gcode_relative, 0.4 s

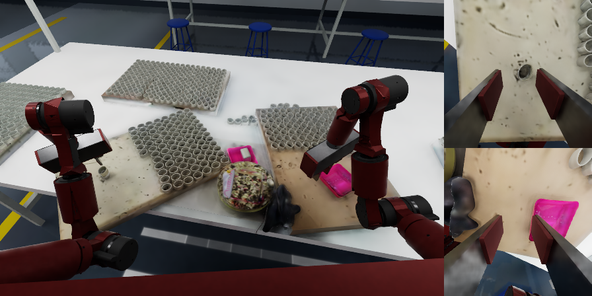R 459 -329 131, 6 -12 -99, 45 -88 14, 35. L 535 400 124, 30 16 -94, 49 -87 1, 41. Base. Head -3 48. Camera 94 -3 673, 67 -4 -75, -5 -100 0

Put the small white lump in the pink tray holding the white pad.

T1 G91 G1 X0.0 Y0.0 Z0.0 A0.0 B0.0 C0.0 S35.3
T2 G91 G1 X-5.8 Y7.3 Z27.2 A0.0 B-0.9 C0.1 S41.0
